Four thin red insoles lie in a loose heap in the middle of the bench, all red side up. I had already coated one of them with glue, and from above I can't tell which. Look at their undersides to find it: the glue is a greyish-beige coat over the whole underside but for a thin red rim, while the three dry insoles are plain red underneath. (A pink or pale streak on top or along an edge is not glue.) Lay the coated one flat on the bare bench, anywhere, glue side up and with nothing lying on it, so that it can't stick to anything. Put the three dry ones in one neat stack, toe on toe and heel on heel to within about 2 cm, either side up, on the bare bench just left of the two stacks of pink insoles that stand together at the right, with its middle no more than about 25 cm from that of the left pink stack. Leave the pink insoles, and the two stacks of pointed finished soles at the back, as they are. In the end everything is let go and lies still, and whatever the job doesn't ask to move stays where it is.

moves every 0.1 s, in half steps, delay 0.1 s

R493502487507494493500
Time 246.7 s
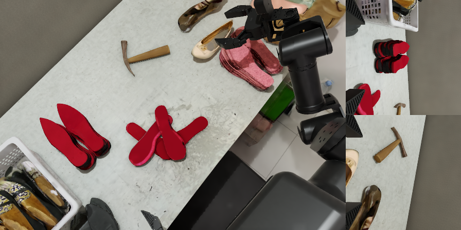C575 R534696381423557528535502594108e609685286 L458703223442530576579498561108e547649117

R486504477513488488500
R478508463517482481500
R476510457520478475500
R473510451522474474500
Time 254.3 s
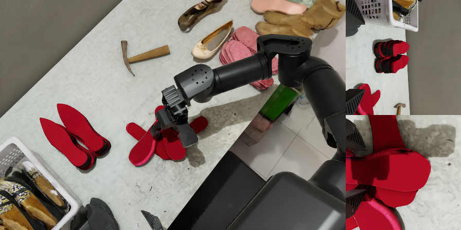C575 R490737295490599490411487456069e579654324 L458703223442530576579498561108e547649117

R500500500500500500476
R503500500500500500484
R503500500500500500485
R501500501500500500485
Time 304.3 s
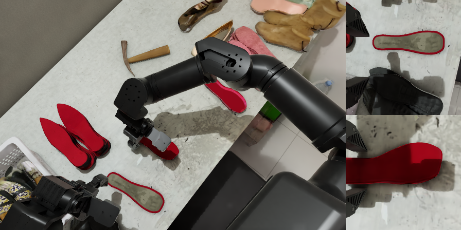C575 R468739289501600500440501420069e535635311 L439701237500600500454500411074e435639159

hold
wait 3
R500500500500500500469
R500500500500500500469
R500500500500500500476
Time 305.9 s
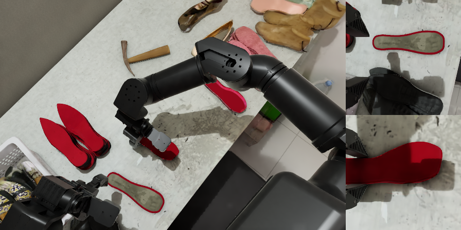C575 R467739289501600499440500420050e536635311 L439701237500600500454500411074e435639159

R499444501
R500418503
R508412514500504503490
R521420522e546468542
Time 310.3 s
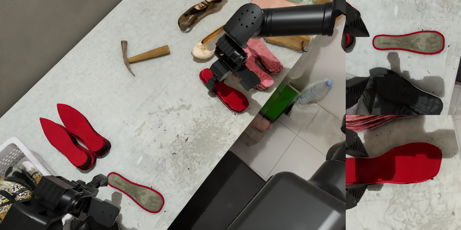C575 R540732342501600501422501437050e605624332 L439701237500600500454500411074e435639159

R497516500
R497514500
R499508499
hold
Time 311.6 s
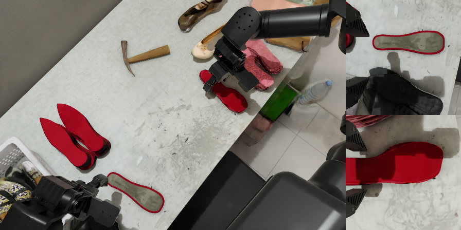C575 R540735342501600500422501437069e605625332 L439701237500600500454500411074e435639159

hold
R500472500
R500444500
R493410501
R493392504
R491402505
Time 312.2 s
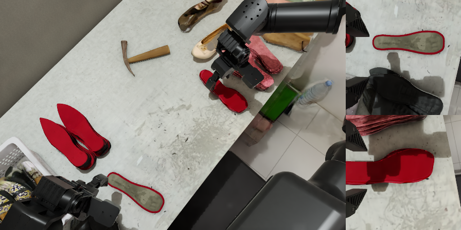C575 R541723341502600500422502437069e608622332 L439701237500600500454500411074e435639159

R491420505
R494456503
R491482503
R497496500
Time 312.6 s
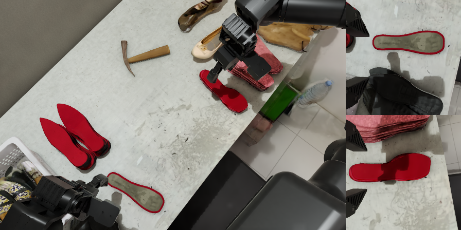C575 R540710342501600500422501437069e611619331 L439701237500600500454500411074e435639159

hold
hold
hold
hold
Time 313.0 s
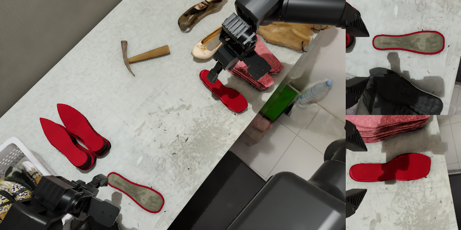C575 R540710342501600500422501437069e611619331 L439701237500600500454500411074e435639159

hold
hold
hold
hold
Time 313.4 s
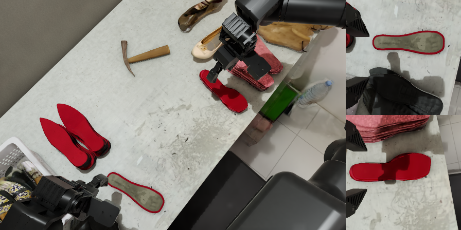C575 R540710342501600500422501437069e611619331 L439701237500600500454500411074e435639159

hold
hold
hold
hold
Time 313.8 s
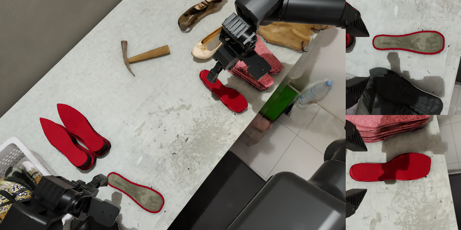C575 R540710342501600500422501437069e611619331 L439701237500600500454500411074e435639159

done
